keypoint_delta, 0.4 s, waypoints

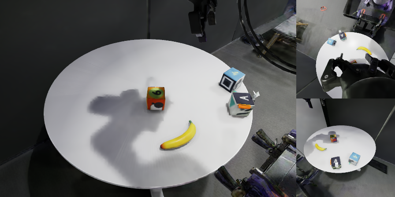R 184 288 573, 37 93 0, -46 19 -87, 84. Camera 679, 0 70 71, 100 -1 0

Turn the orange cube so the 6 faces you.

R402621570485512492516485475
